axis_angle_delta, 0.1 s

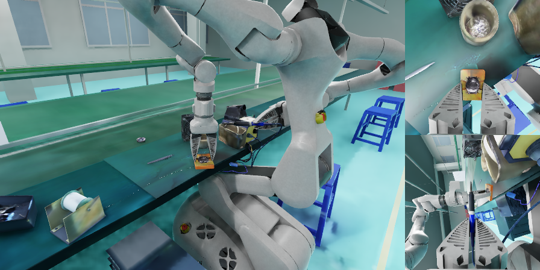R 94 26 161, 29 94 -17, -22 -10 -97, 14. L 231 185 28, 0 0 -100, -64 -77 0, 60. Camera -287 745 462, 62 -67 -40, -73 -69 1

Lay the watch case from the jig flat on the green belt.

right position: -0.2 -1.2 1.1; rotation: 0.86 -0.30 -0.41 1.3; gripper: 0.0
left position: 0.0 0.0 -0.2; rotation: -0.38 -0.42 0.82 0.3; gripper: 6.0
